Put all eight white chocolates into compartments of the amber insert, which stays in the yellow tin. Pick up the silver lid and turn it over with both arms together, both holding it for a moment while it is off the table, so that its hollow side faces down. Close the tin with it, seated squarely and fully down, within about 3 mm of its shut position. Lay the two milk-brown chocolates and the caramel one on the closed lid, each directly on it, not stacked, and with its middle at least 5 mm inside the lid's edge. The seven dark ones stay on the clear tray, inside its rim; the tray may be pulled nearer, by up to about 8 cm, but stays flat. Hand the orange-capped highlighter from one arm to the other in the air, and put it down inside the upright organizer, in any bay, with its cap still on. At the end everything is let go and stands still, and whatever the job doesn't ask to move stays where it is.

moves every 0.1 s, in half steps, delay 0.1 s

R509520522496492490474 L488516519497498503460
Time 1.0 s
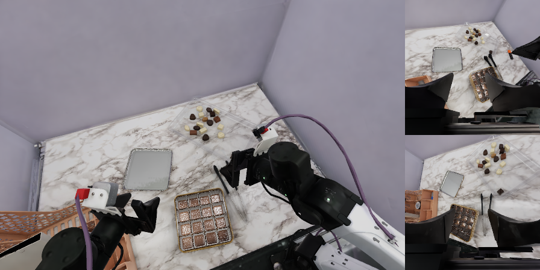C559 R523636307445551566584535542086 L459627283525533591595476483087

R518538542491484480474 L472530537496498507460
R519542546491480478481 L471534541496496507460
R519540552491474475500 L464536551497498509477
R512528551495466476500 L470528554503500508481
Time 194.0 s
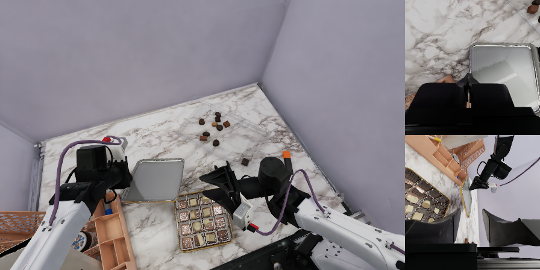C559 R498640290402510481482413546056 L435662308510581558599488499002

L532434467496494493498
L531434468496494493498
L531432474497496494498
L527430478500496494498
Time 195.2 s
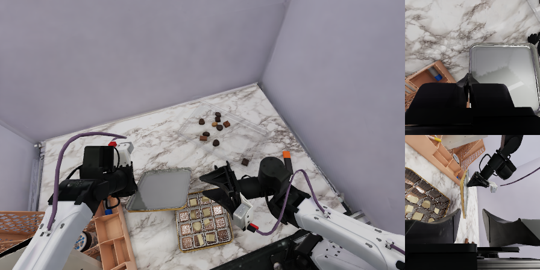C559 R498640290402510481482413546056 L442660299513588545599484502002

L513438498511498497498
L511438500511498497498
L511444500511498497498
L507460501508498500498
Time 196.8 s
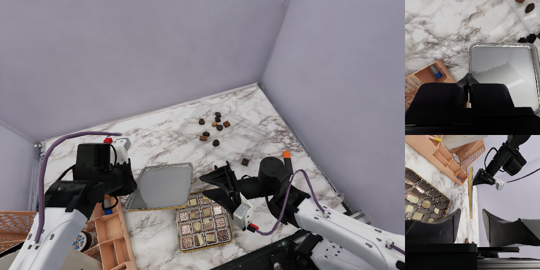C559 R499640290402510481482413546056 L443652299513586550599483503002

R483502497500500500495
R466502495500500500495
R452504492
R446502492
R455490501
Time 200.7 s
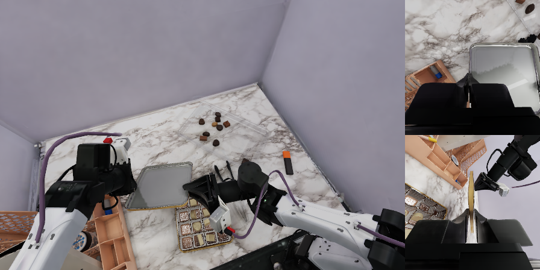C559 R485642288402510481482414548012 L443652299513586549599483503002

R499486516452510501490 L503506503452510498498
R499484518445508499490 L503506497446510495498
R499484516442506499490 L501508490443508495498
R497486511456502502490 L500506483458504498498
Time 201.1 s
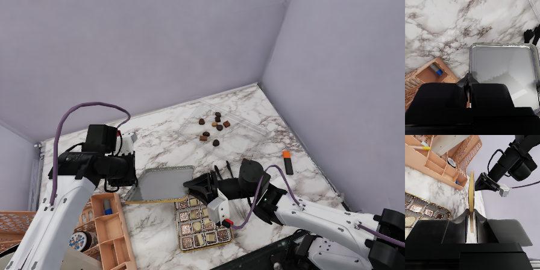C559 R485640290401507485485425565012 L444653301516594529599483501002

R497490503470500502490 L497504480472502498498
R497494500483498503490 L494502477484498499498
R497492503492498503490 L496494487492498500498
R497492506 L497494494
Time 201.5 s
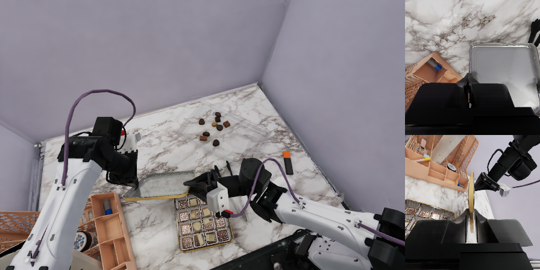C559 R485640290401506485485436575012 L444654300517597515598483502002

R497492509 L496494499
R496494507
R497498506
L500504500
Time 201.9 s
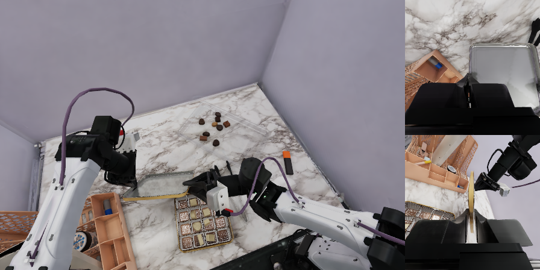C559 R485639290401505484485437576012 L444653299516598514599483503002

L501504501
hold
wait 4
L503500500501500499518
L501500501501500499518
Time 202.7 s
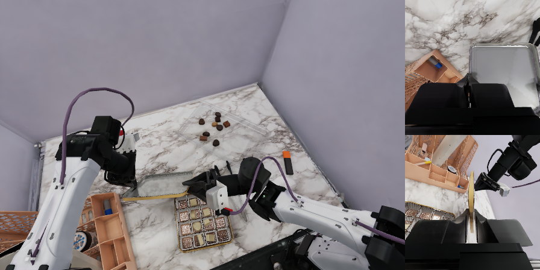C559 R485639290401505484485438577012 L443653299516598514599483503002

L501500501501500499516
hold
hold
hold
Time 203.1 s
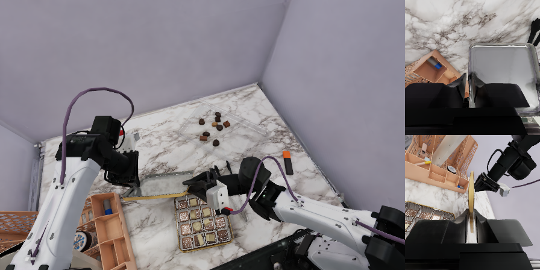C559 R485639291401504484485438577012 L444653300517597514598482503019

hold
L497492511516498501500
L493482524531494502500
L482468524545494505500
L472444523557494508500
L449428509560496513500
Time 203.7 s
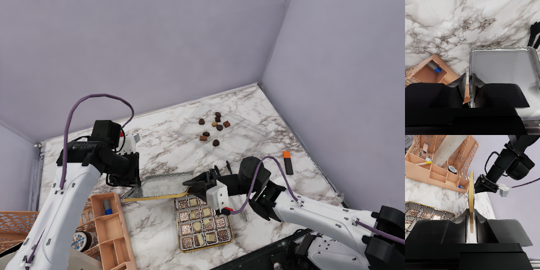C559 R485639290401505484484438577012 L444655300517596522598482502019

L428424500561498517500
L432438501548498519500
R506496503484502499490 L425444494546502522500
R513498510469504495490 L406450487543502528500
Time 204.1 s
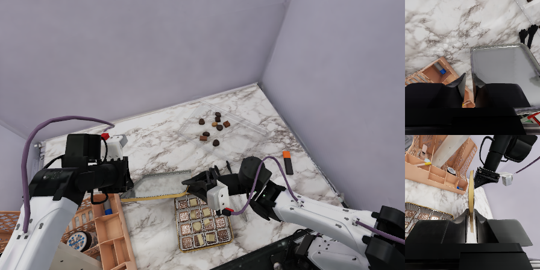C559 R484637290401503483485435575012 L440647298517588544598482497020

R514504511463504492490 L405464483534500528500
R521498518453506491490 L394460480533496532500
R527498529445510488490 L380462483530490538500
R526488525438508490490 L414476486522494529500
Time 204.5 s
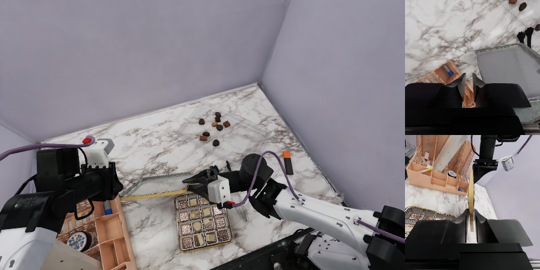C559 R486636292401502484486445583012 L432642294514581556599488493020

R521478510435502493490 L457476495517500520500
R521476501432500493490 L479476507514502514500
R524478498431498494490 L485482507511500511500
R525482491429498493490 L486486506509498508500
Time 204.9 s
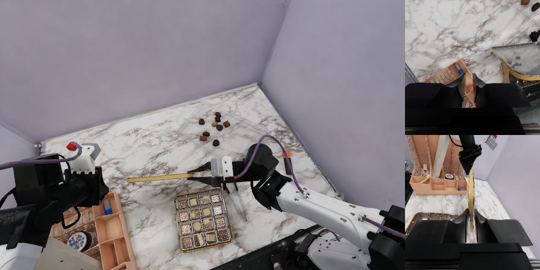C559 R488634298400501491491469595012 L425640292508579560600496492020

R527484487431496494490 L487486504507498507500
R529492478429498493490 L487486504509496506500
R532494473431498494490 L489486503509496506500
R536502466431498494490 L492488503507498504500
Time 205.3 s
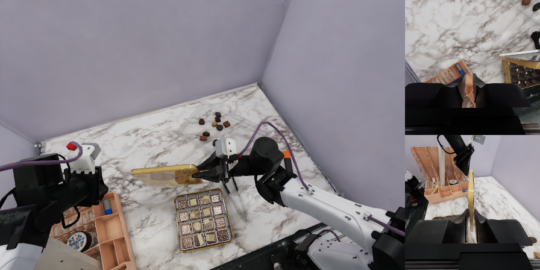C559 R492633300400501493493497600012 L424640292507578562600498492020

R539512460429498493490 L494492503
R543530455426498490490 L504498499
R545538451425498488490 L513504493
R545542451425498488490 L532508481499504499500
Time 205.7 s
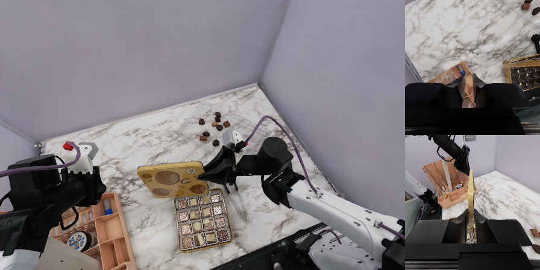C559 R497632298400500496496523597012 L424638293505577564600500493020

R545540451426498490490 L552508470499508499500
R542542451426498490490 L574508461500514497500
R540544453426498490490 L587506456500514497500
R529536459442496491490 L566506466501510496500
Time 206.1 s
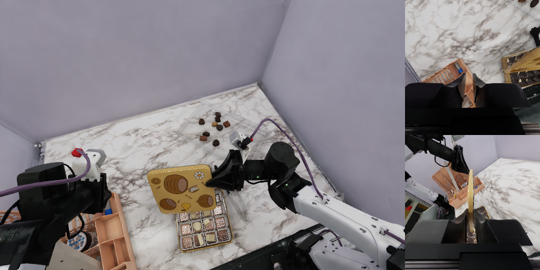C559 R502636294400502499500550587012 L430640288507577564599501488020

R528540460442496491490 L566508466501508496500
R526544461442498491490 L567512465499506496500
R525542463449498492490 L558512469499504496500
R524548464446498492490 L569510466499508496500
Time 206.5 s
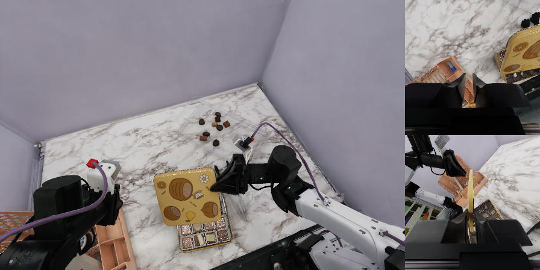C559 R506640292400505500503568573012 L440640282511576564598502481020

R522548463445498494490 L567510462499506496500
R519544466453496494490 L556512468496504496500
R518552467449498492490 L566512464497506494500
R518556470445498491490 L567514462497506494500
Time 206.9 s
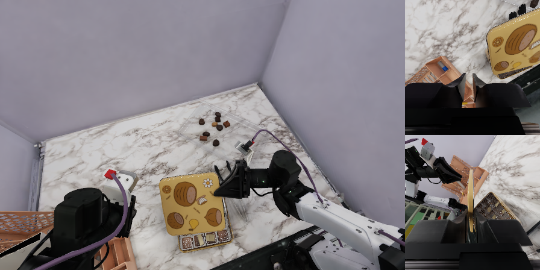C559 R508645290400507502507580560012 L450640277516575564597501474020

R518554470450498494490 L553518465496502496500
R519556469448498494490 L560514464496506496500
R518550470450498494490 L553510471497502497500
R516546469452496495490 L552514470497502497500
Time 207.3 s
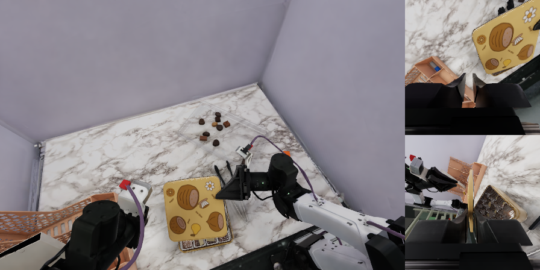C559 R510651289401511503511590543012 L459641271520574564595501469020

R514536472462496496490 L542512477
R514532469465494496490 L531510483497498497500
R512528470469494498490 L525508485
R512530470469494498490 L531510483496500499500
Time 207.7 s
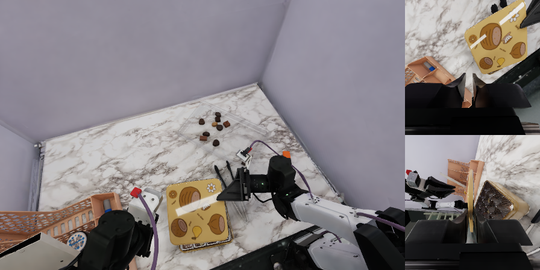C559 R511655289401513503513594531012 L465642268522574563594501466020

R514532469469494498490 L528512483
R514528469470494496490 L524510487
R512524470475494498490 L521512487496498499500
R511522469475494498490 L521510487
